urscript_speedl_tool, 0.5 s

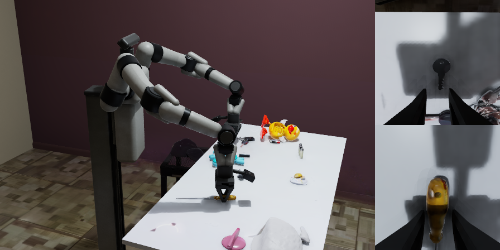R 134 793 1394, -1 100 -1, -3 -1 -100, 31. L 222 783 1949, 0 100 -1, 39 1 92, 25. Base. Camera 807, 0 34 94, 100 0 0

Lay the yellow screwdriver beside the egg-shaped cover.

speedl(in_tool([0.013, -0.002, -0.046, 0.01, 0.04, 0.00]), a=5) # right
rq_move(237) # right
speedl(in_tool([-0.011, -0.002, -0.109, 0.00, -0.03, -0.01]), a=5) # left
rq_move(181) # left
set_base([0.000, 0.000, 0.000])
